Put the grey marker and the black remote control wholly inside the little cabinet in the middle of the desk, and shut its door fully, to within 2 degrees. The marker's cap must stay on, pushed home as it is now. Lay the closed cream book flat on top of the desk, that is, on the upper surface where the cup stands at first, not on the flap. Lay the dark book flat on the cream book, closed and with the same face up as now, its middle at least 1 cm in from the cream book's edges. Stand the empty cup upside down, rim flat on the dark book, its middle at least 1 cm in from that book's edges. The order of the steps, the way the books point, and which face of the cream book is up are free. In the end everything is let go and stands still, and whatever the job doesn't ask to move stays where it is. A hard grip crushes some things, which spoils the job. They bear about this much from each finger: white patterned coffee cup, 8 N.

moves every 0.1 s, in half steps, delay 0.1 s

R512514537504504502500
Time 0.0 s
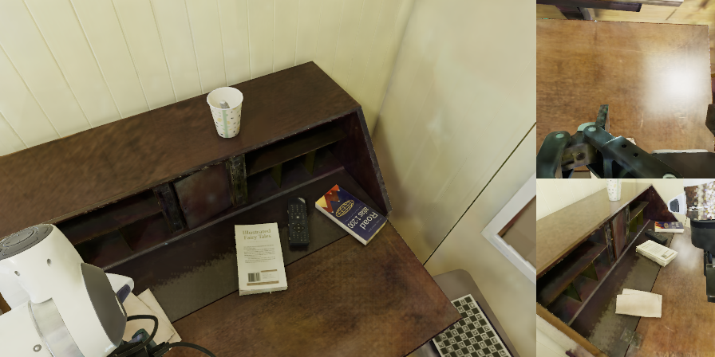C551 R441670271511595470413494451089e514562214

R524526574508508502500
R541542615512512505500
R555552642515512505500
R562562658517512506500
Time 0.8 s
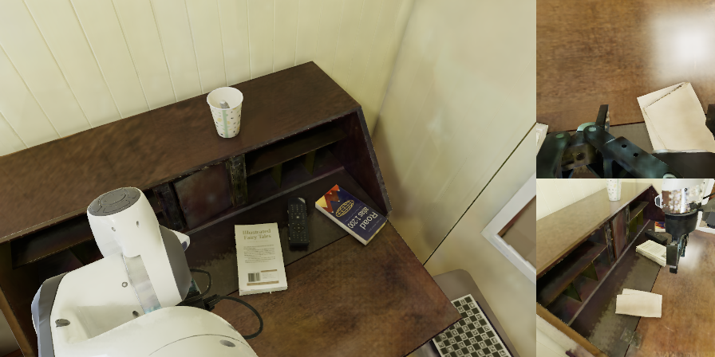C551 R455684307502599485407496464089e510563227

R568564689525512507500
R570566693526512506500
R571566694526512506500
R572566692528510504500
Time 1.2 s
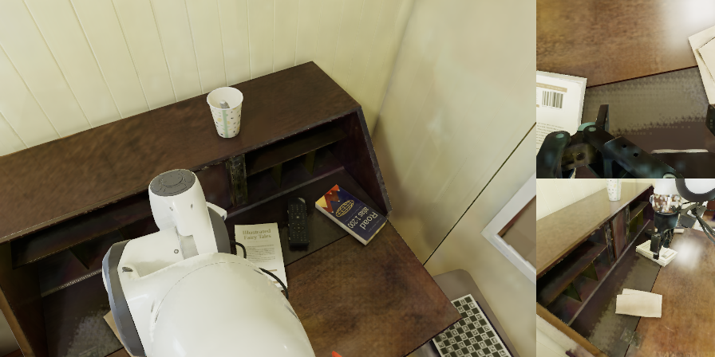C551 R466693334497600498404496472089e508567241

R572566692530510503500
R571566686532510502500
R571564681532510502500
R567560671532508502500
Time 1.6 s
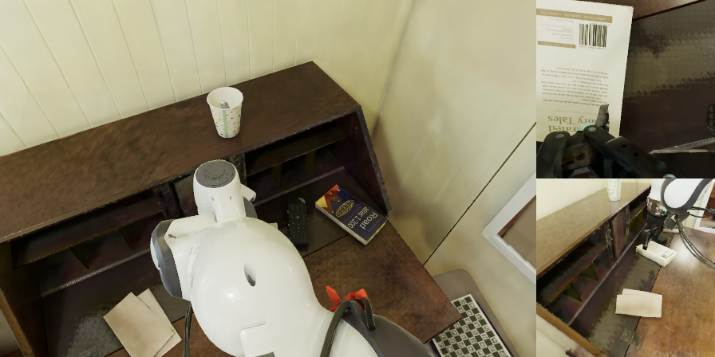C551 R477702360494599515402497479089e506573256

R565556663532508502500
R558550651531508501500
R554546640529508502500
R544538620526506501500
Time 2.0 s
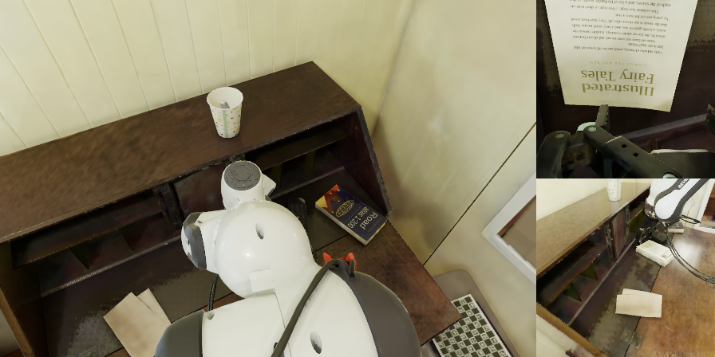C551 R487710381495595530401499485089e506582268

R538532605522504501500
R524520574514502501500
R514510548510500501500
R505500529505498501500
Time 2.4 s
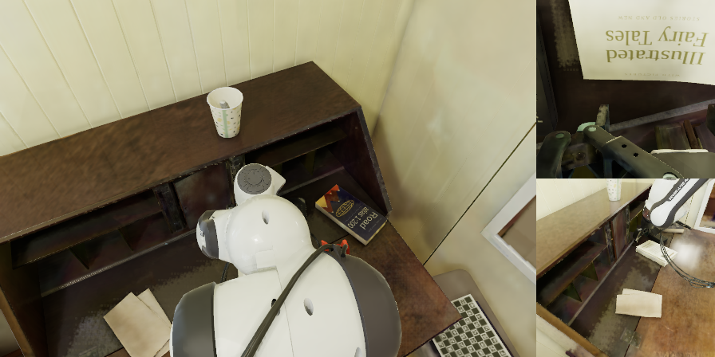C551 R491715391495593538401500488089e506588275

R502496520
R502494515
R503496512
R502498508
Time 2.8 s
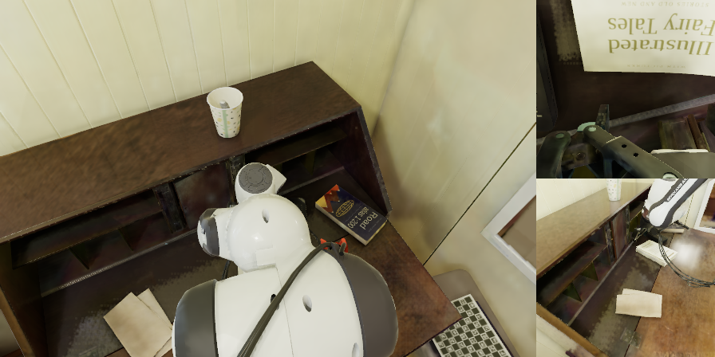C551 R491714393495592539401500487089e506589276

R501500506
hold
hold
hold
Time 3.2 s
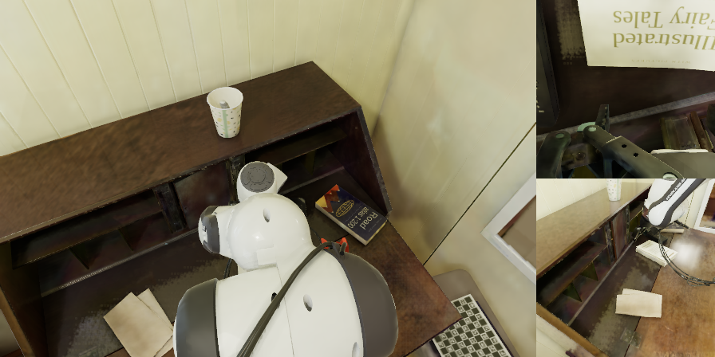C551 R492714394495592539401500487089e506589277

hold
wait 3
R500520496
R498542492499502498500
R500560488
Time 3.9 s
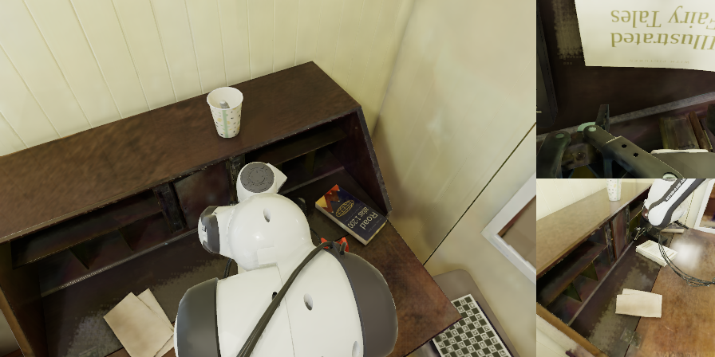C551 R491715394494592539401500486089e506591277

R500568484497502499500
R500550465490502499500
R502530448483500498500
R508508419475500496500
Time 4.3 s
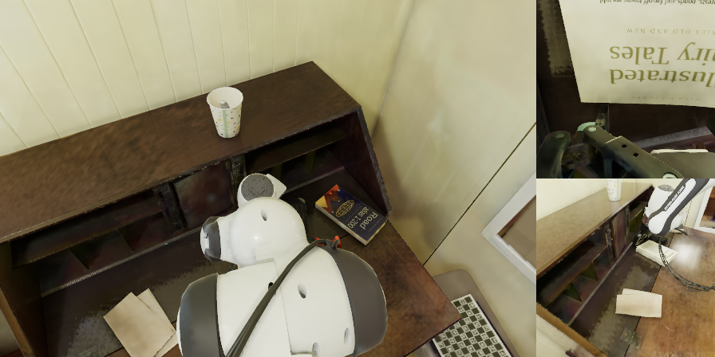C551 R492725391495593536401500486089e506593279

R513498391465498495500
R520494352455496494500
R525494321448492491500
R526494334454494492500
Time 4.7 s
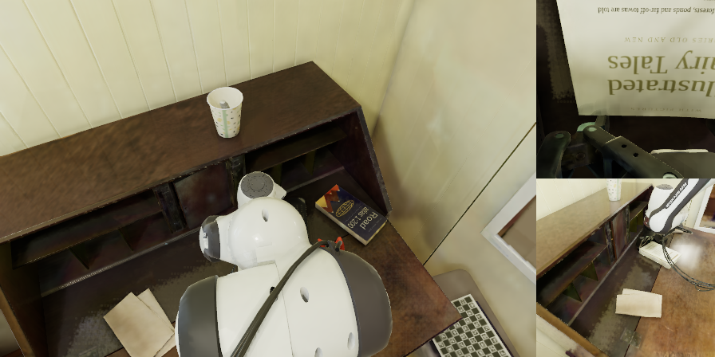C551 R493726379496598520401499485089e506590277

R528492357463494492500
R523490404476496495500
R519486441488498495500
R509456492503500498500
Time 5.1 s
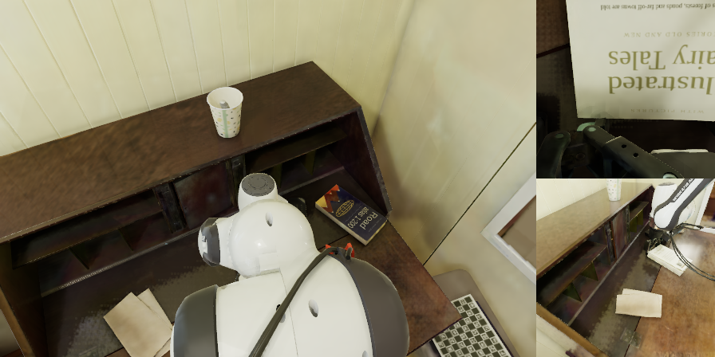C551 R494726366497600508402499483089e507585273

R502428531513500499500
R474410520511528507500
R449402495502554515500
R420416442486592524500
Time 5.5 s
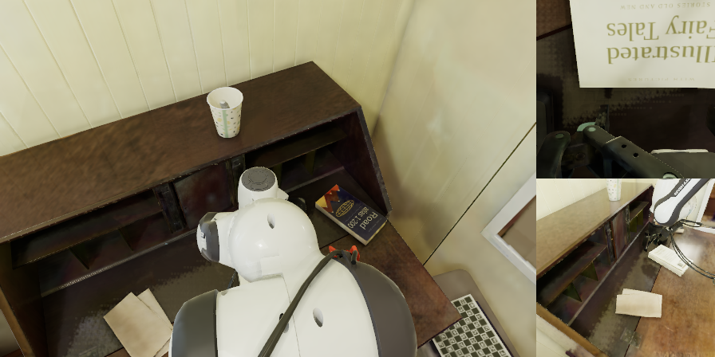C551 R492718371495599514400496491089e507583270

R400432396473616529500
R402456360464634530500
R417476338457644530500
R455502334456644523500
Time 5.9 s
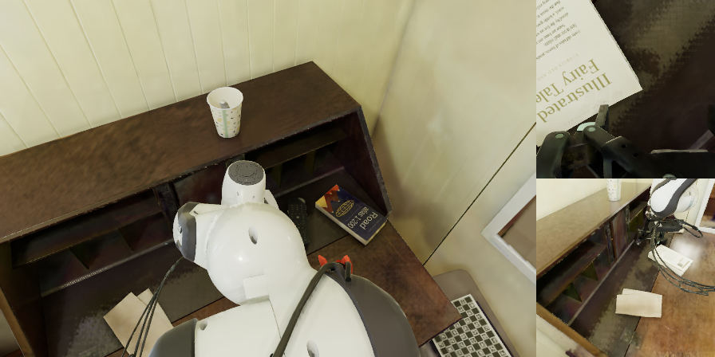C551 R475711359483598508416482551089e505578263

R484522338456642521500
R523546361465624511500
R551562385474608506500
R553564420484574500500
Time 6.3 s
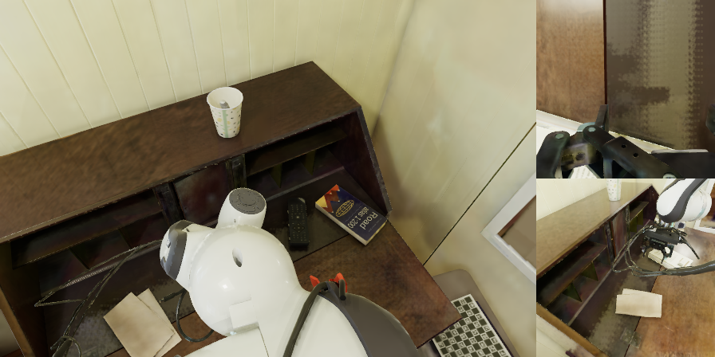C551 R473718341476597502464489593089e504574258

R543558450490544499500
R548536475496526498500
R556520488499518498500
R582510489502516499500
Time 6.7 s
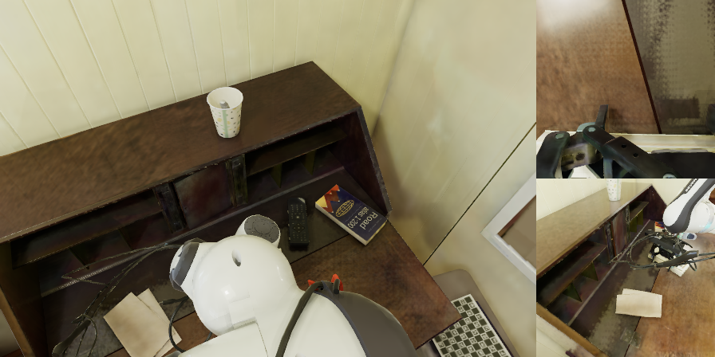C551 R479725336477597504481492598089e504575259

R603504486504516500500
R631504479506516499500
R648502472508516498500
R656500462505516497500
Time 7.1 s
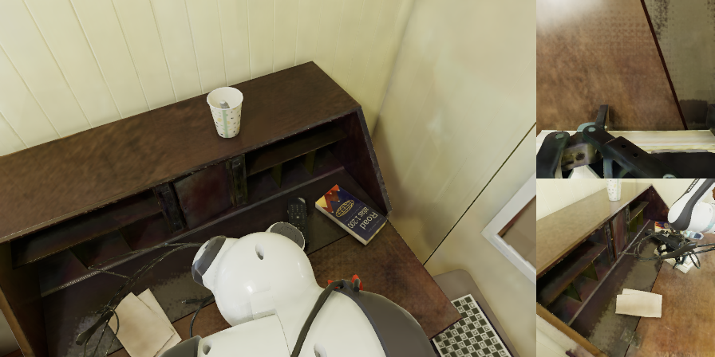C551 R495727336477597509489488599089e508575260

R658500454501514497500
R657502448499512498500
R654504443499510498500
R649504439498508501500
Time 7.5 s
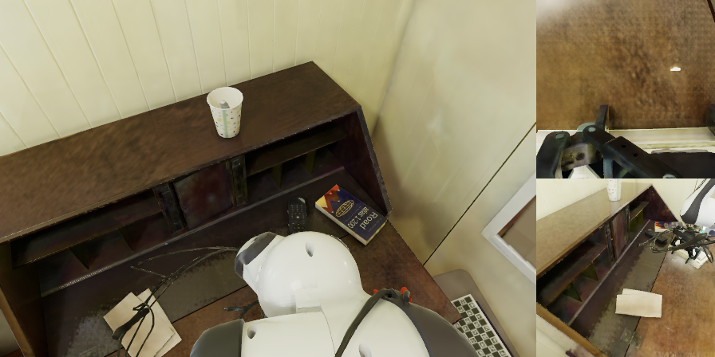C551 R519729332480597512495487599089e515574260

R645502439
R639502437
R638502438498498504500
R636506439499498505500
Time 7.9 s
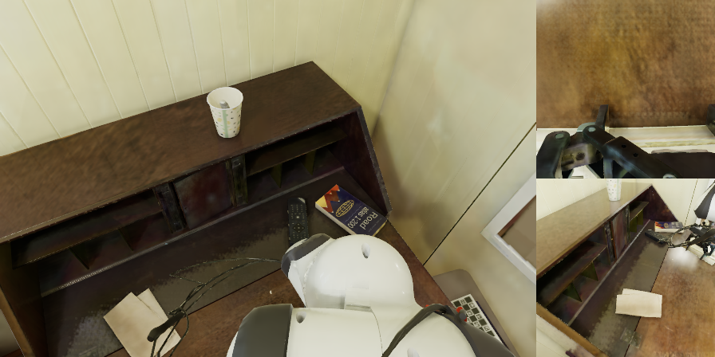C551 R543731325481597512497487599089e523574260

R636508439498496504500
R627510447496496505500
R617512455496496505500
R594512466496496505500
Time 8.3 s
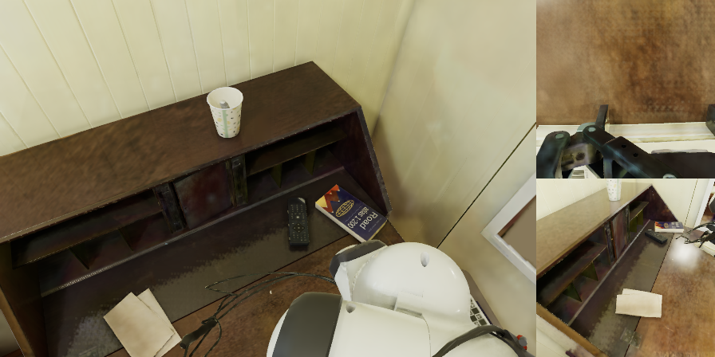C551 R563732317481597513496486599089e529575260

R573510474496496505500
R538506482495498503500
R512500488495498503500
R482468489495498503500
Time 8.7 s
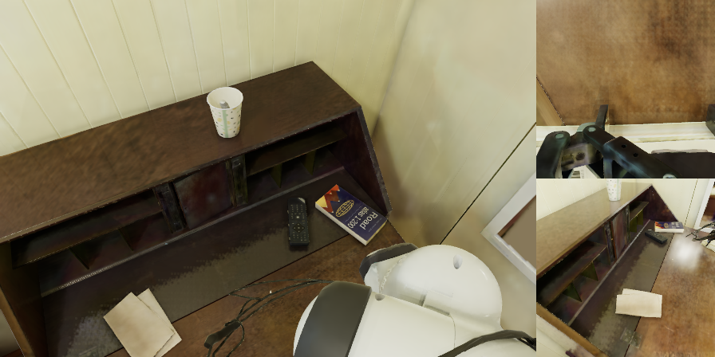C551 R572733315480597513496486599089e533576260

R462438490495498503500
R475428461506498506500
R489424430515502510500
R520442391528504512500
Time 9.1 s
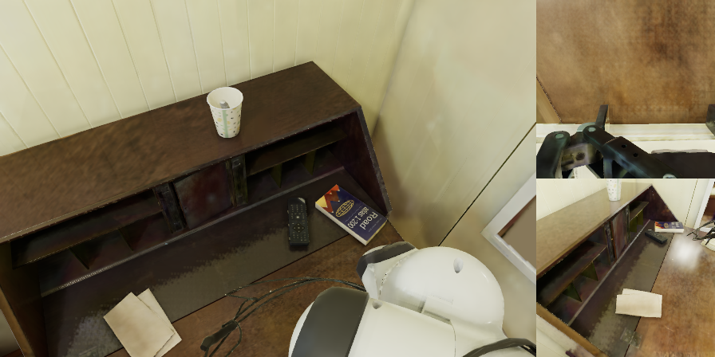C551 R571728315481597514493484598089e533574256

R545460370540506514500
R559480375551510512500
R566494390559514510500
R564504431567516500500
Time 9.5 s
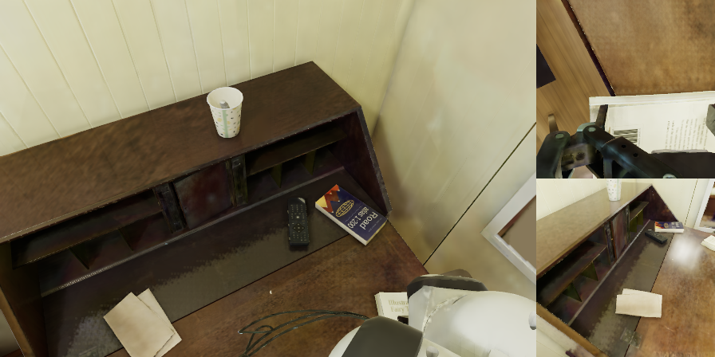C551 R581726297478591536499463593089e538571248

R562514464572516493500
R555520503572514484500
R547526528569512479500
R530524529544508484500
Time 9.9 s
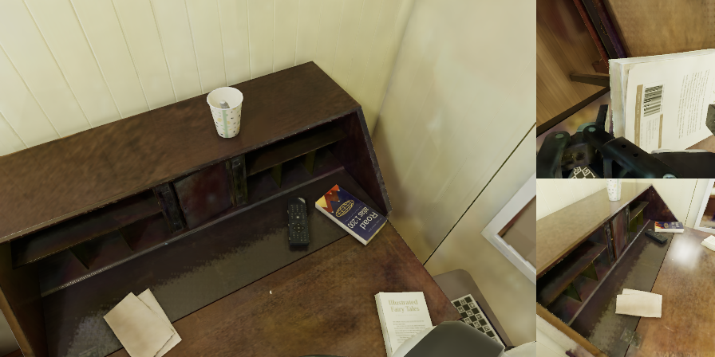C551 R590727294488571569503430572089e547574247

R518518519523504491500
R507508512511500498500
R503496512505498501500
R498492508
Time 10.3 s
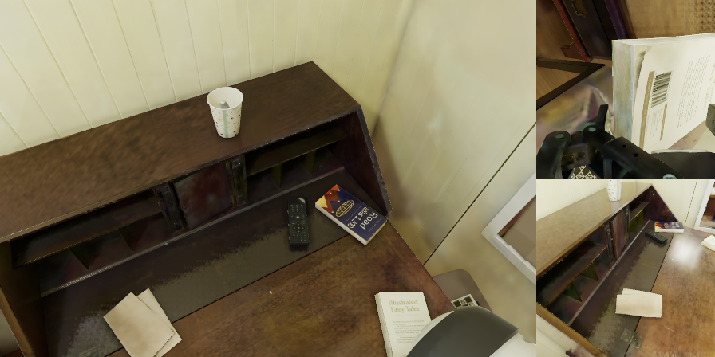C551 R592730296492565576500424565089e553578250

R496492505
R494494501
R493496500
R494498497
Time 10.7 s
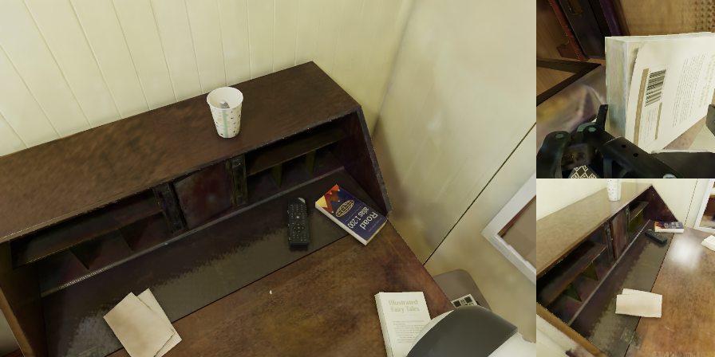C551 R593730297492564576500423564089e553578251

R495498496
R495498496
R495498496
R495498496
R495498499
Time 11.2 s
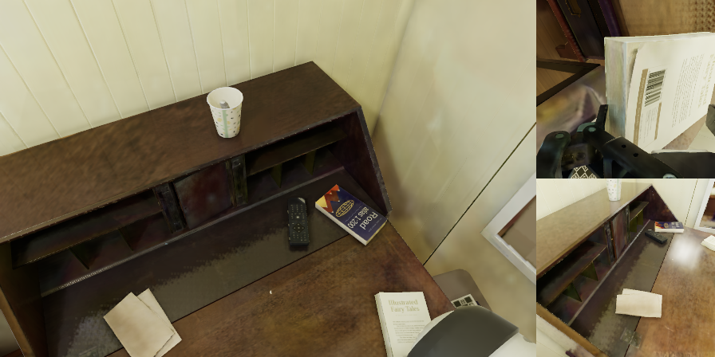C551 R592730297492564577501423564089e553578251

R496498500
hold
hold
hold
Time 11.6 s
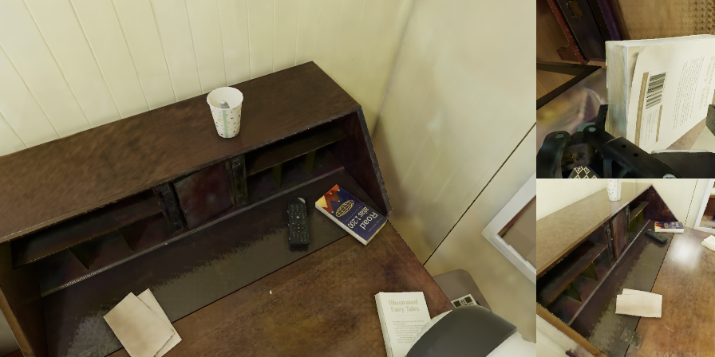C551 R592730297491564576501423564089e553578251

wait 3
R499522522
R497548543502502499500
R497558555
R499568558
R499560547
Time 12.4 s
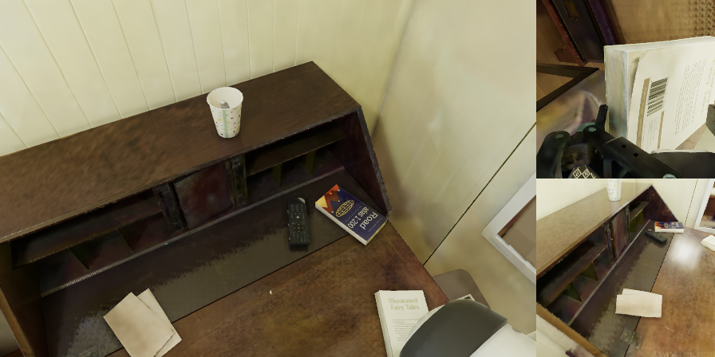C551 R590733301491563577503423564089e553580254

R505548532
R511510515504502495500
R515474505511502496500
R517452497518504494489
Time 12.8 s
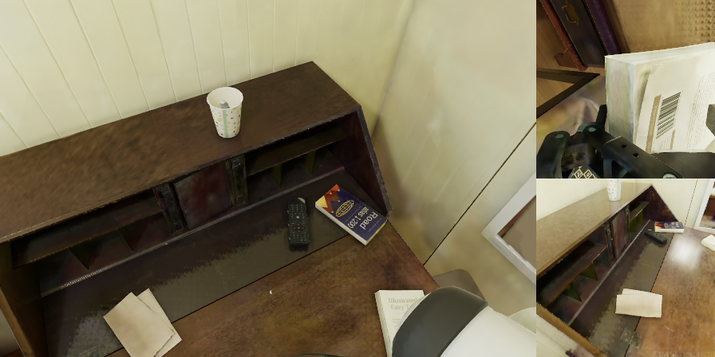C551 R590735305490563577503423563089e554583257

R517438485520504495489
R513432479523502496477
R510428478525502495487
R508428482525502495476
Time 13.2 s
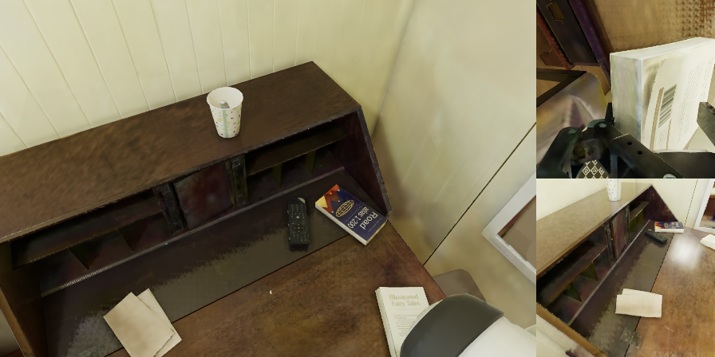C551 R592728303491556582504418557066e554581253

R504430486525502495486
R502434492522500494477
R503434498524500493486
R504436502524500493460
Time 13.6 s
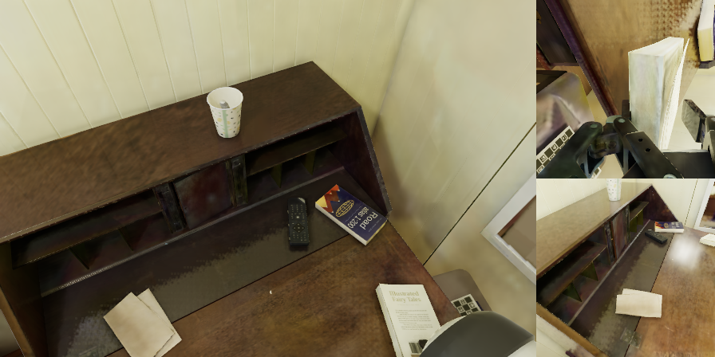C551 R592720301491548587506413548045e554578248

R506438506524502493460
R505454504518502494460
R505468501512500493465
R504480500508500493473
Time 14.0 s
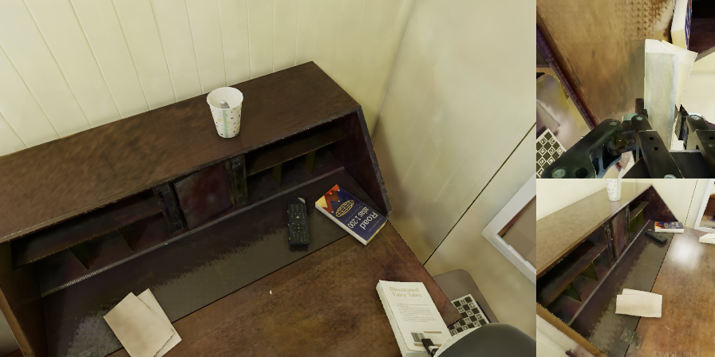C551 R592714302491540591506409540026e553576246

R504490495503500494475
R503472494508494493475
R503452494511486491475
R498426513515482494490
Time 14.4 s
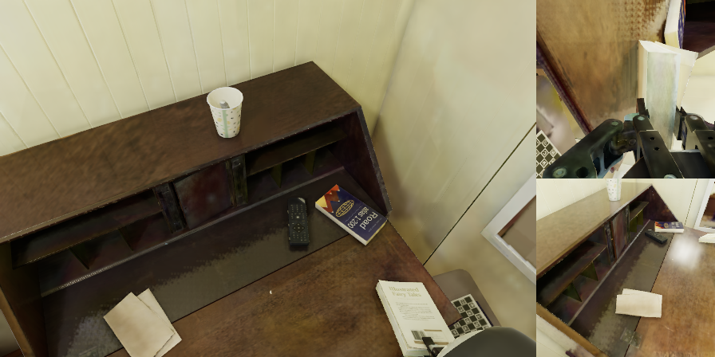C551 R591712302489539591504408539025e553575244

R498404536519482493490
R491386568520482495490
R481376590521482500490
R468370616519482501490
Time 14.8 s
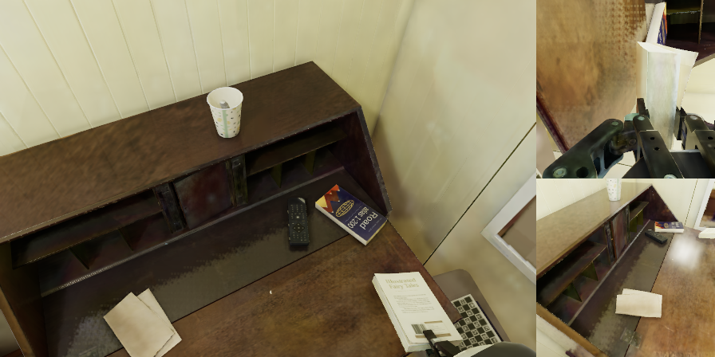C551 R590701307481532593498406533025e549572240

R458366631520482502490
R450366645518482503490
R450368652518486503490
R451370663516490504490
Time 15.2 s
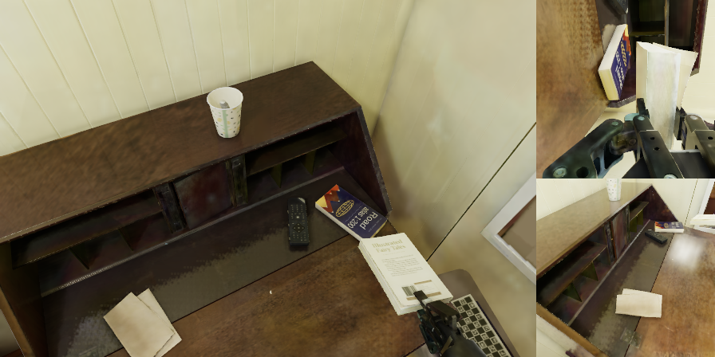C551 R581683325470524592496403524025e541568237

R450374668516492504490
R447378675517492506490
R444382678516492507490
R442390682516494507490
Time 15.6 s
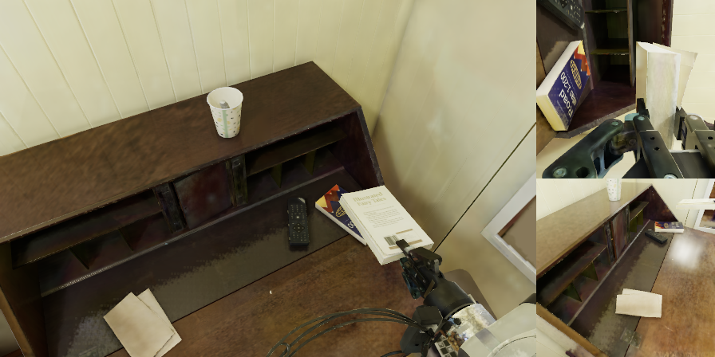C551 R571667348462516591497401516025e535566237

R441396685516494507490
R438408689516496507490
R439422690514496508490
R439442693511496507490
